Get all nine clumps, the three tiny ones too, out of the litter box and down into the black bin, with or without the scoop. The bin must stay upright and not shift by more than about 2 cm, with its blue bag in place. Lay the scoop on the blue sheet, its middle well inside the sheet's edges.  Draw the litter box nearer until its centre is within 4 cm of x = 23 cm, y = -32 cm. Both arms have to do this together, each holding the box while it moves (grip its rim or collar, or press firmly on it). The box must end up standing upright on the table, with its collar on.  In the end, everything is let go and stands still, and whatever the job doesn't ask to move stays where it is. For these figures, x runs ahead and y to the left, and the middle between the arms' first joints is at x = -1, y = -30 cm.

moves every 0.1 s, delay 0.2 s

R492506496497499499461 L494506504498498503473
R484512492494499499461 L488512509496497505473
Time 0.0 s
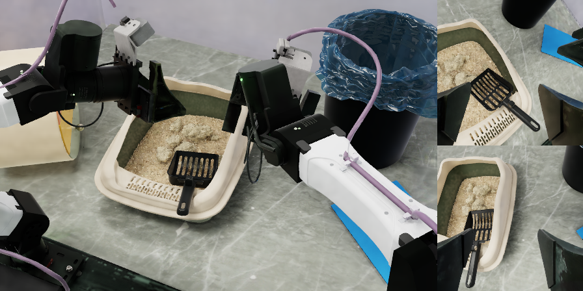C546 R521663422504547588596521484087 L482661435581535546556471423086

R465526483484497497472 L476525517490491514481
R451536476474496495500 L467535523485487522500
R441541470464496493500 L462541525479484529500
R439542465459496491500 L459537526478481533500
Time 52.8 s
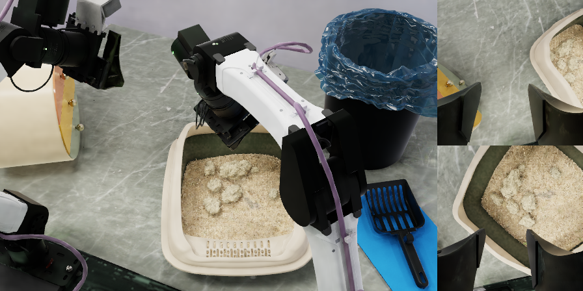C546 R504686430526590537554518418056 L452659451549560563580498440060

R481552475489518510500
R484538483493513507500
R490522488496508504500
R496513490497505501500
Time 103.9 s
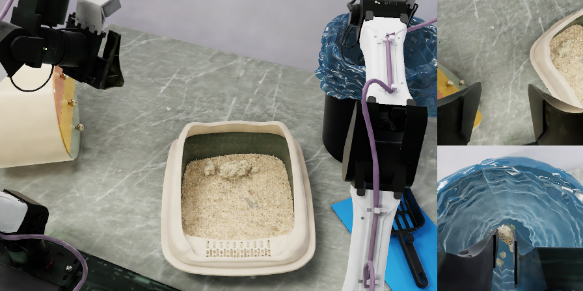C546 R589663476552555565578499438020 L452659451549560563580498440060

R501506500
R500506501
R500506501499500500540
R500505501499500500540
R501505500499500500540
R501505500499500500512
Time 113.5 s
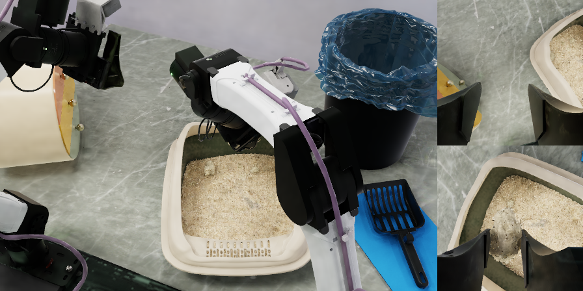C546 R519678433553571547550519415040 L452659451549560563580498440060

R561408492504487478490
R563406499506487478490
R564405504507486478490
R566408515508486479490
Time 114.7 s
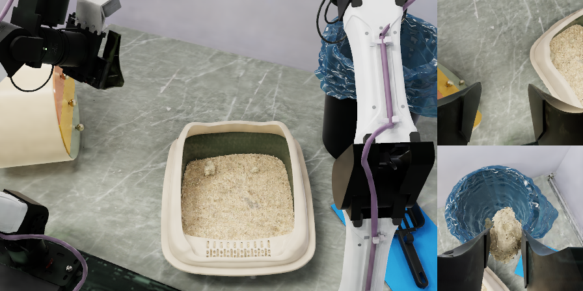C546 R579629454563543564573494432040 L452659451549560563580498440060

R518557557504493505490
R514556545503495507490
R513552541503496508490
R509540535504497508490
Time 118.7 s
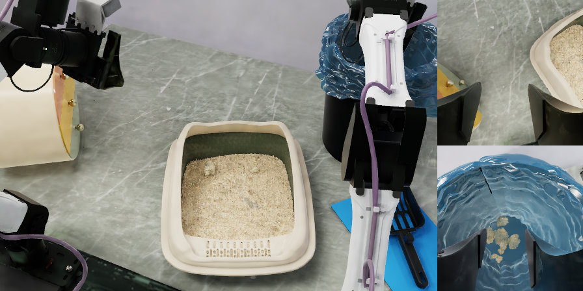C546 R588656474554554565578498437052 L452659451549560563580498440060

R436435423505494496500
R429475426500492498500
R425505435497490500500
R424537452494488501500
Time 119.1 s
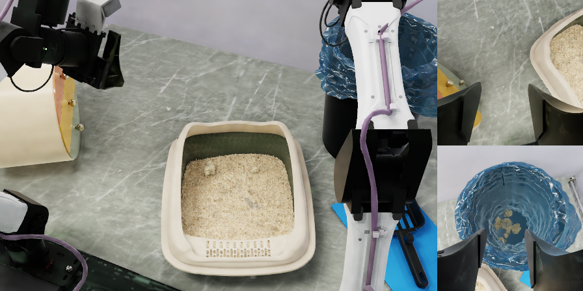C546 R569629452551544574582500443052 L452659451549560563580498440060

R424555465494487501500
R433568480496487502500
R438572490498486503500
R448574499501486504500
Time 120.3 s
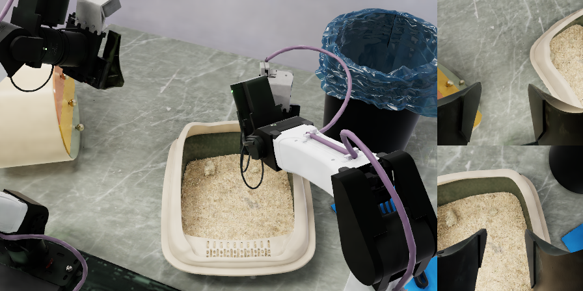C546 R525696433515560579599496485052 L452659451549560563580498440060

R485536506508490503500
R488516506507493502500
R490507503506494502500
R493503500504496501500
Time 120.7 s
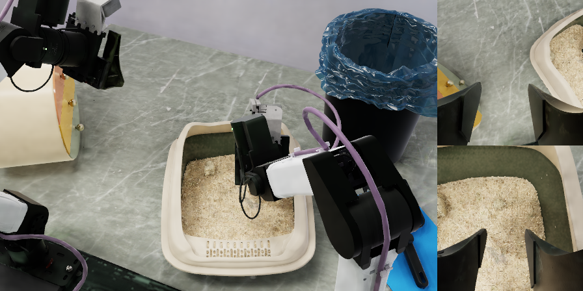C546 R522711434507559581600498493052 L452659451549560563580498440060

R495506497502496500500
R496509494500497499500
R497511492499497499500
R498511492498497499500
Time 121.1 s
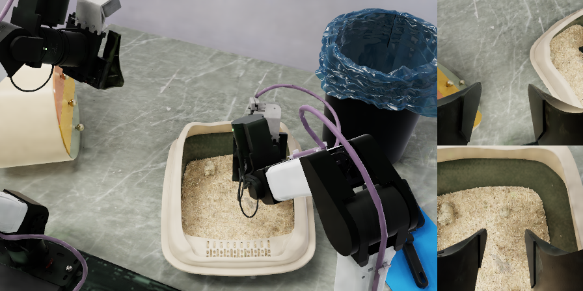C546 R521709436505555584600500494052 L452659451549560563580498440060

R498507495
R497503498
R498501500
hold
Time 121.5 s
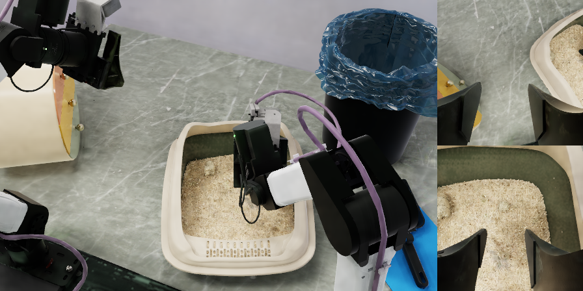C546 R521712434504556583600499496052 L452659451549560563580498440060

hold
hold
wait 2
R499504505498503500489
R498508511497505500489
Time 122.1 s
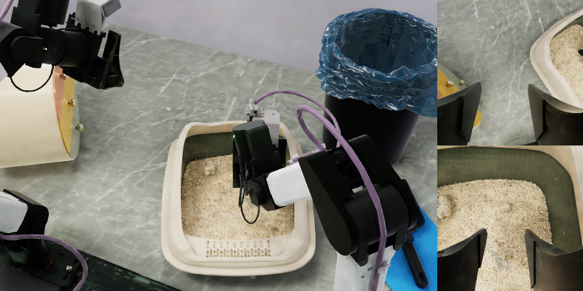C546 R521712434503556583600499497051 L452659451549560563580498440060

R498516522495509500491
R498516533495513501500
R500510534498512502500
R504507528500510502500
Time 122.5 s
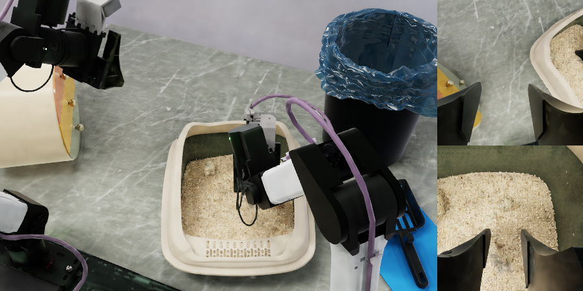C546 R520719437506561579600497494042 L452659451549560563580498440060

R508504517500507501500
R508505512500506500500
R509505509499505500500
R510505506498505500500
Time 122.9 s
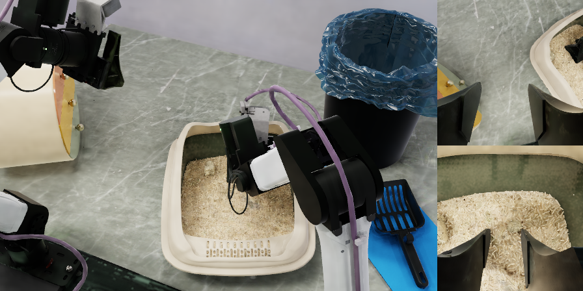C546 R517720444508560579600499491042 L452659451549560563580498440060

R510505503498505499500
R511505503497505499500
R511505503497505499500
R511505502497505499500
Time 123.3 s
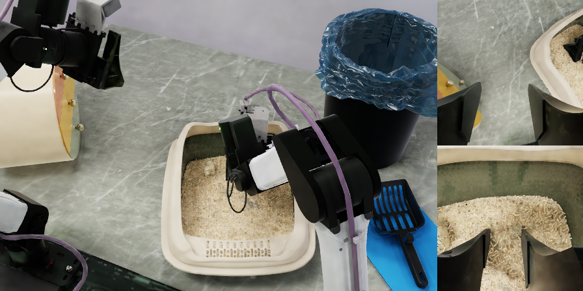C546 R517720445508560580600499491042 L452659451549560563580498440060

R510505501497504499500
R509505498497503499500
R507505497497502499500
R506505497498502499500
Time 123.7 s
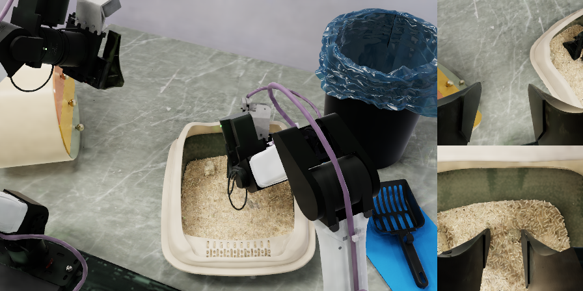C546 R518720446509560580599500488042 L452659451549560563580498440060

R504505496
R503505496
R503505496
R502504496
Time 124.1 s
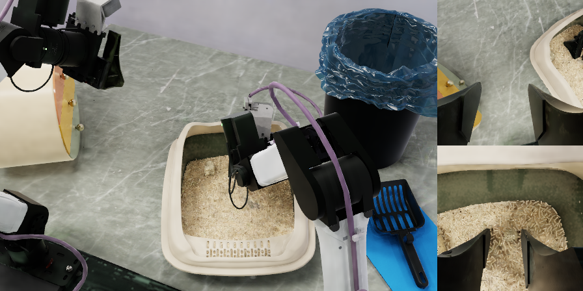C546 R519720446511560579599500487042 L452659451549560563580498440060

R502504496
R502504497
R502504497
R502504497
R502504497
R502504497
R502504497
R501504497
R501504497
R501504497498500499460
R501504497498500499460
R501503497499499499471
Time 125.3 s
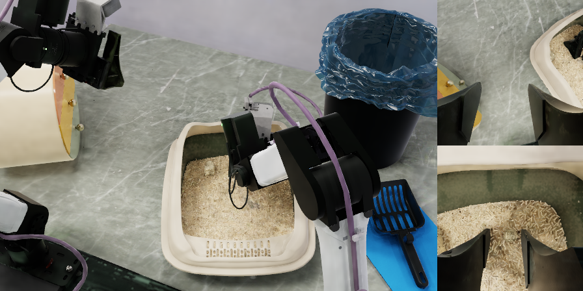C546 R519720446511560579599500486029 L452659451549560563580498440060

R499502498499499500484
R499502498499499500484
R499503498499499500484
R498492496
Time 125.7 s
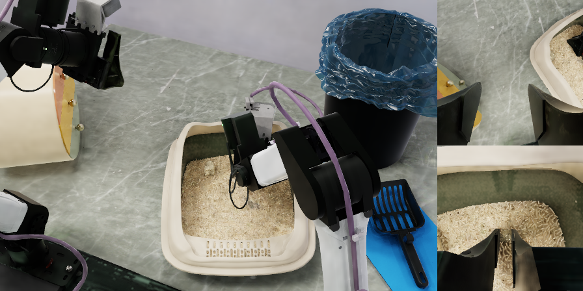C546 R520720446512560579599499486016 L452659451549560563580498440060

R498481493
R497457488504499499490
R496433483508499498490
R495406486515500499490
R491379499525500501490
R490363511530499502490
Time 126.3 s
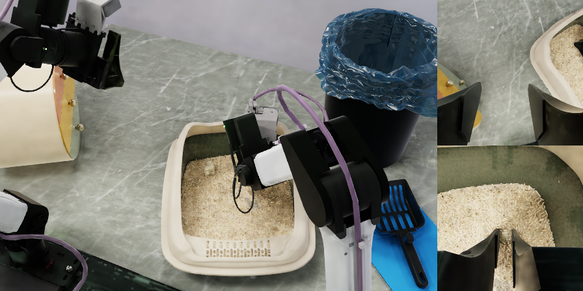C546 R525717438518565573598492483016 L452659451549560563580498440060

R495361515530499502490
R502361522528500502490
R506359525527500502490
R514360528525500503490
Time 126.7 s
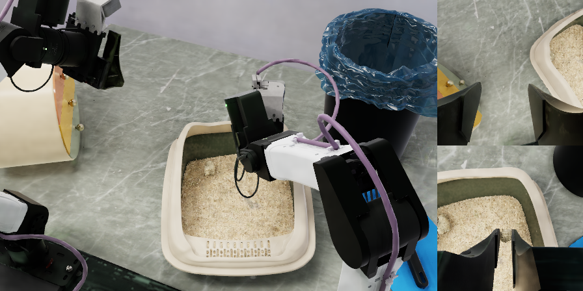C546 R526690437520553582598491482016 L452659451549560563580498440060

R525362529523501503490
R534367531521500503490
R536373532519498503490
R541388538515496503490
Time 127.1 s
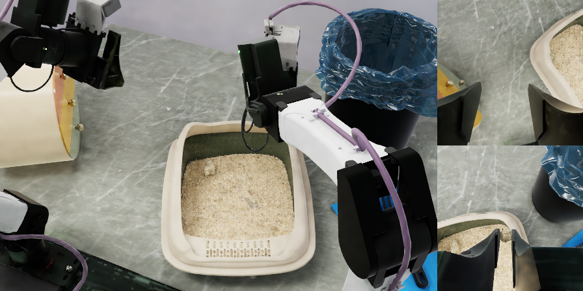C546 R535662446526544586596492475016 L452659451549560563580498440060

R544405542510494503490
R552429546507493503490
R557444547505492503490
R556473543503490504490
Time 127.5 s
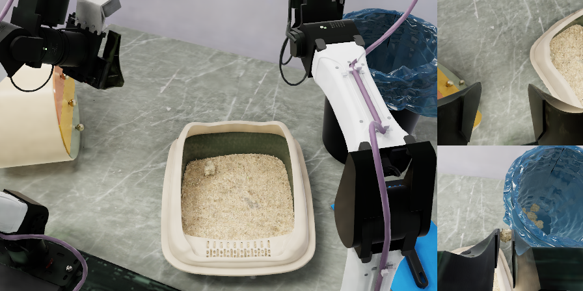C546 R558640462531543585595495468016 L452659451549560563580498440060

R552492541502489504490
R536517530499488504490
R523526526499488504490
R510520521501489504490
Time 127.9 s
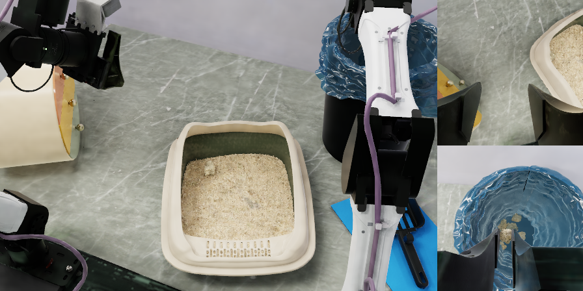C546 R580651472530555578594496467016 L452659451549560563580498440060

R505511522503490503490
R501500521505491502490
R499491520507492501490
R495470520513493499490
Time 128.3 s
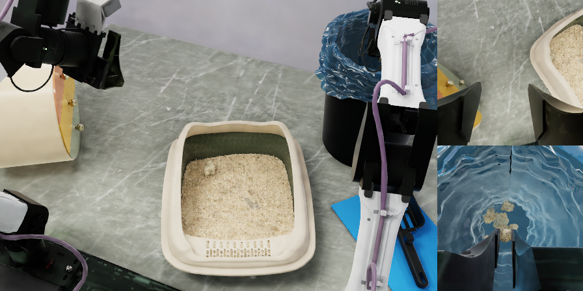C546 R587672473524570567595497470016 L452659451549560563580498440060

R492450521518493498490
R492439522521494497490
R492439522521494497490
R492439522521494496490
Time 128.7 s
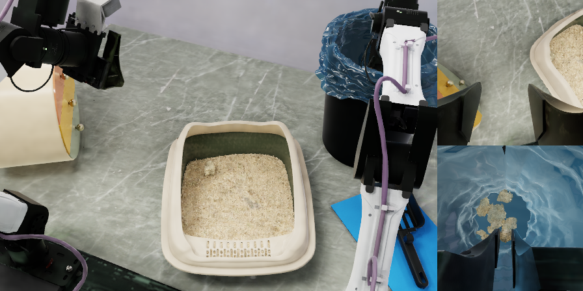C546 R588680472521575562596497472016 L452659451549560563580498440060

R492439522521494496490
R493441521520495496490
R495447518518496496490
R496456514515497497490
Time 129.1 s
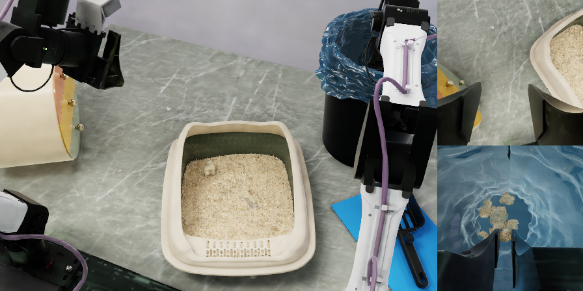C546 R587676474519572567597498474016 L452659451549560563580498440060

R498469509511499498490
R499484506506500499490
R499498504
R499508503
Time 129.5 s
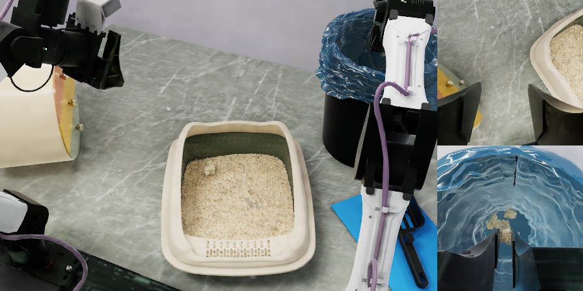C546 R587663477520561577597499476016 L452659451549560563580498440060

R499511501
R499512501
R499513501
R500512501
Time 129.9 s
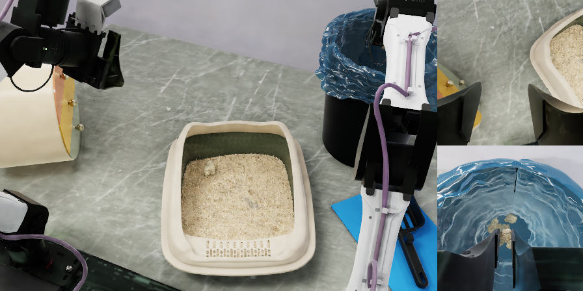C546 R587661477520560578597499476016 L452659451549560563580498440060

R500512500
R501512500
R501512500
R500510499
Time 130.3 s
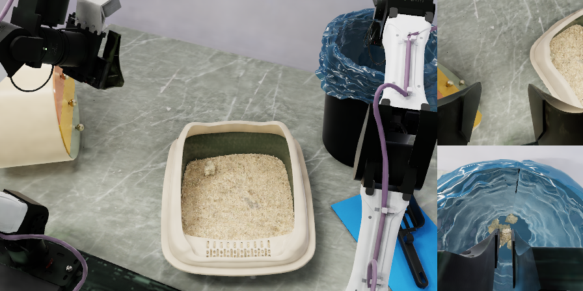C546 R586662478520560577597499476016 L452659451549560563580498440060

R500507499
R500502498
hold
R500498499
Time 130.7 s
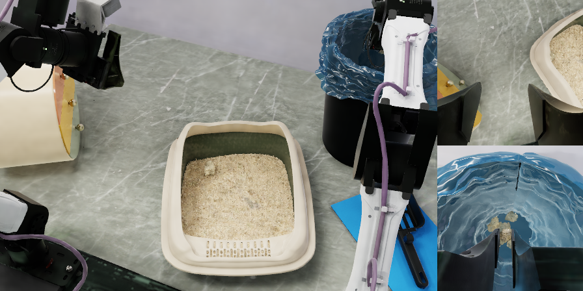C546 R586665478519563576597499476016 L452659451549560563580498440060

R500498499
R500498500
R500498500
hold
R501498499
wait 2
R500498500501500499540
R500498500501500499540
R500499500501500499537
R501498499
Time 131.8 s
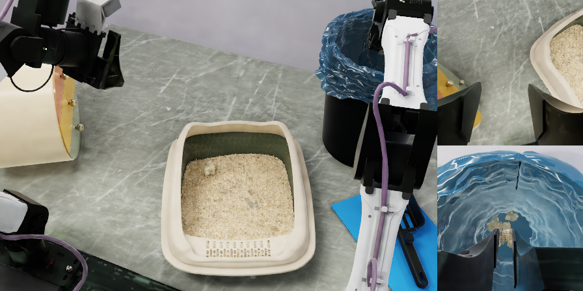C546 R586666478519563575597500476054 L452659451549560563580498440060

R501495500
R500492500
R500489500
R499479498505500499500
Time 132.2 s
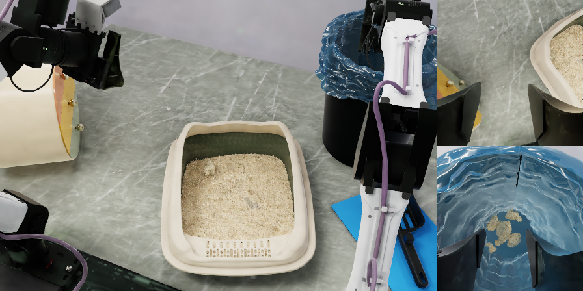C546 R586667478519563575597499476056 L452659451549560563580498440060

R498470496507500498500
R494450491511500497500
R491434488514499496500
R478424477515499496500
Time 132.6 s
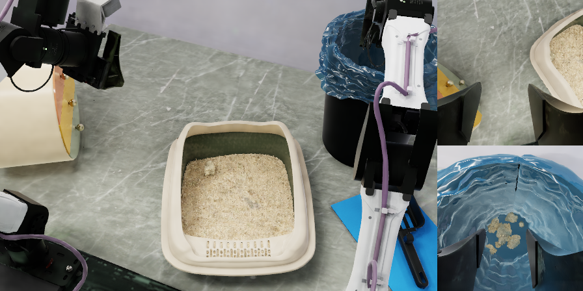C546 R586660477520559578597499476056 L452659451549560563580498440060

R468421469515499496500
R451434457513498498500
R440449451510496499500
R431480450506493501500
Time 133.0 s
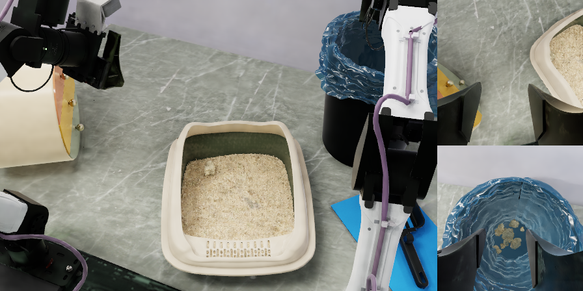C546 R577635467521544588597499478056 L452659451549560563580498440060

R428501455505491502500
R428529465502489503500
R429544474500488504500
R433554486499487505500
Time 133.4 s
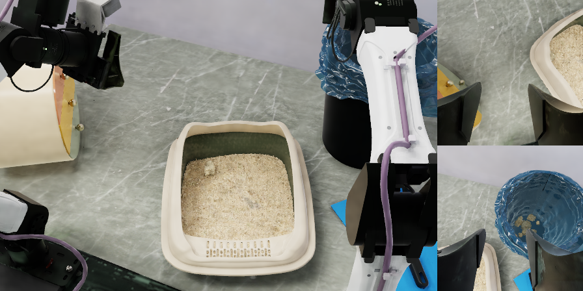C546 R553628447510537592599500489056 L452659451549560563580498440060

R435560493498486505500
R439567500497485505500
R442570503497484505500
R445573507496482505500
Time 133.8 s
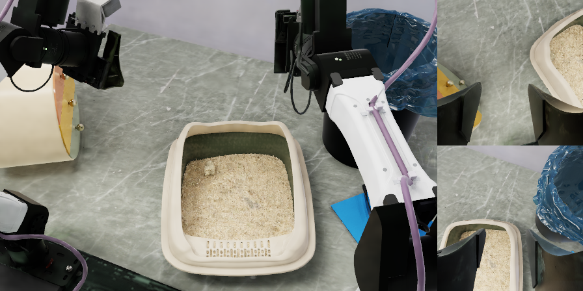C546 R532646439494541591600503506056 L452659451549560563580498440060

R446574509496481505500
R447575512495480505500
R448583514493479504500
R452592511491480502500
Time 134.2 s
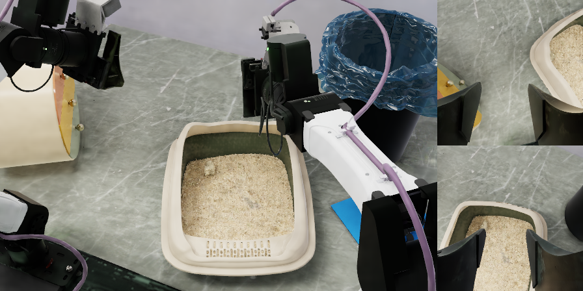C546 R518667438478544587598506521056 L452659451549560563580498440060

R456595506491480501500
R462586500493482500500
R467576498494484500500
R474557497497488500500
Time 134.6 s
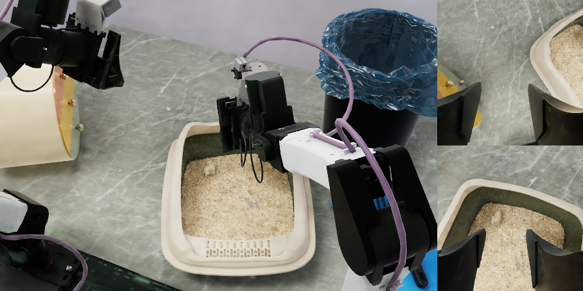C546 R507694438464553577593511536056 L452659451549560563580498440060

R480544497498490500500
R487529498499493500500
R491521499499495499500
R494519499498496499500
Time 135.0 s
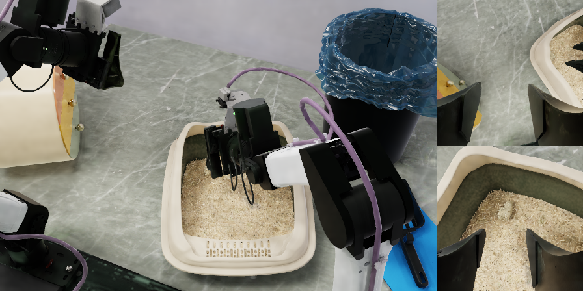C546 R502706437458554573590512543056 L452659451549560563580498440060

R496520497496496498500
R497523496495496498500
R498524495495497498500
R498522496495497498500
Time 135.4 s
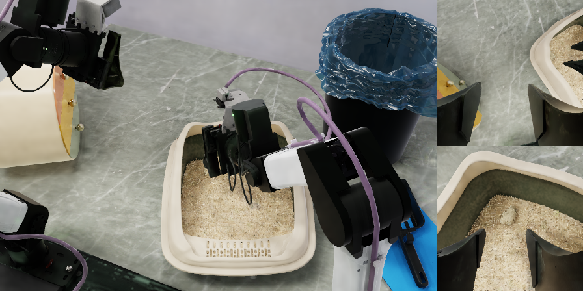C546 R501705438457551574589512544056 L452659451549560563580498440060

R499514496497498498500
R499505498
hold
hold
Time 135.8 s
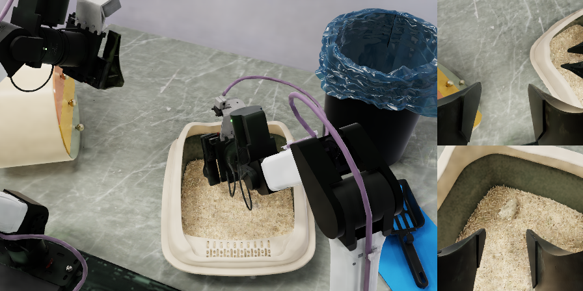C546 R500710437456555571588512545056 L452659451549560563580498440060

hold
R497503503501503501500
R495508507503506502500
R491516515505510503500
R489524522506513503500
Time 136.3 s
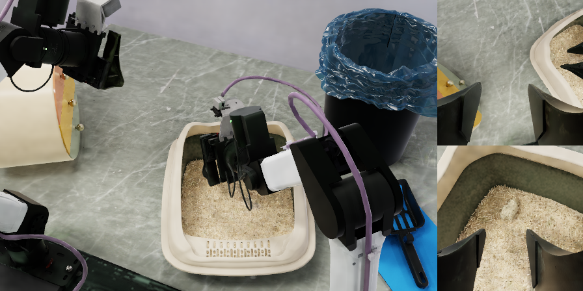C546 R499711437455554571588511547056 L452659451549560563580498440060

R492521524505512503500
R496512525504510503500
R499498524505509504500
R500500521502507503500
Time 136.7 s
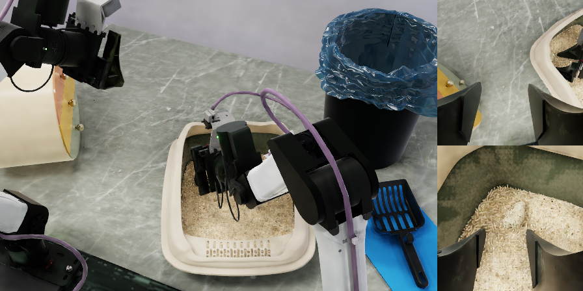C546 R495719440459552575590510543056 L452659451549560563580498440060

R502500515501506502500
R502501512499505502500
R503501509499505501500
R503501509499505501500
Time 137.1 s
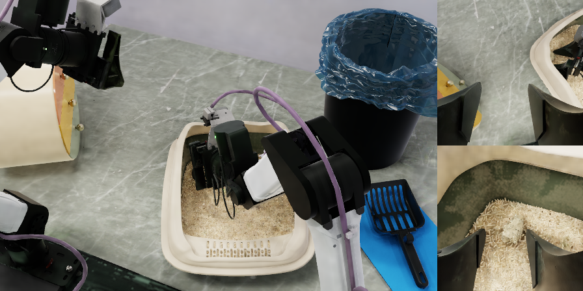C546 R494719443459549577591510541056 L452659451549560563580498440060

R504501508498505501500
R503501508498505501500
R504501507498505501500
R503501504499503501500
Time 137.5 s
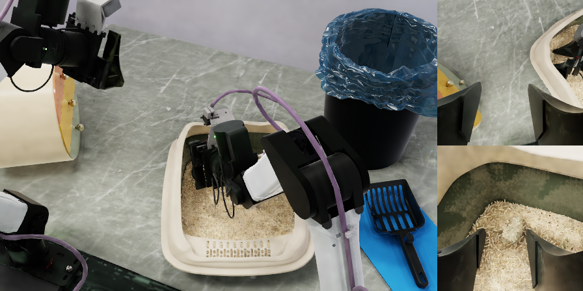C546 R494719444460549578591511540056 L452659451549560563580498440060

R503501501
R501501499
R501501499
R501502499
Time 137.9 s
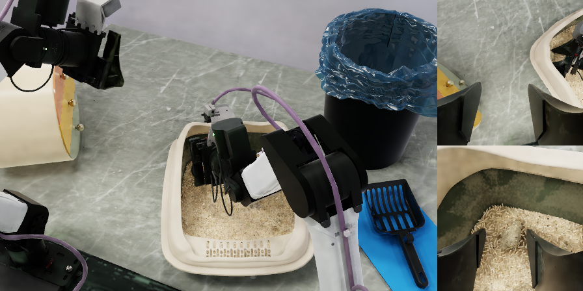C546 R494719445462549578592512538056 L452659451549560563580498440060

R501502499
R501502499
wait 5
R501501499499500499460
R501501499499500499460
R500501499499500499460
R499499500500500500479
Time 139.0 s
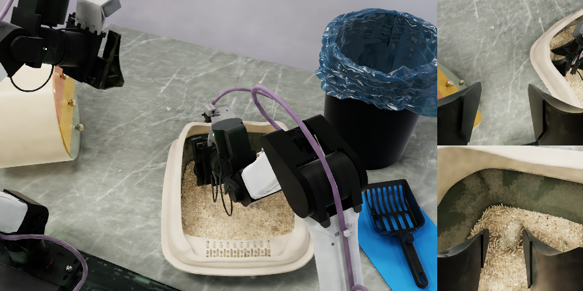C546 R494720445462549578592512537022 L452659451549560563580498440060

R499499500500500500479
R499499500500500500479
R501488497
R502477494
R506452488502501500490
R510427483505502501490
